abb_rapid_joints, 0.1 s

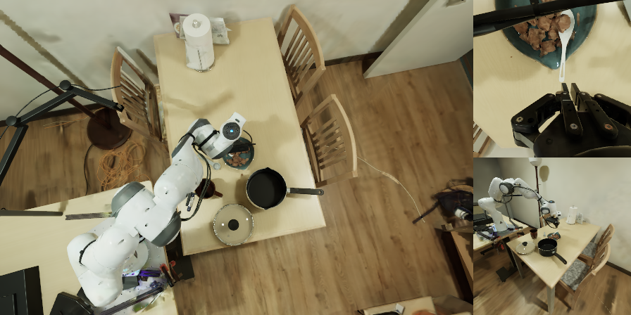R joints 18 46 20 -92 3 147 -56, 585 457 130, 1 32 -95, -100 8 1, 12. Camera 509 37 1368, 7 22 -97, 96 -27 1
MoveAbsJ [18.3,46.4,19.6,-92.1,3.2,147.5,-55.8], vmax, fine, tool0;
g_MoveTo 11.9;

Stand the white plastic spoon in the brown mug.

MoveAbsJ [26.1,48.8,13.7,-83.4,-1.1,139.7,-48.0], vmax, fine, tool0;
g_MoveTo 20.6;
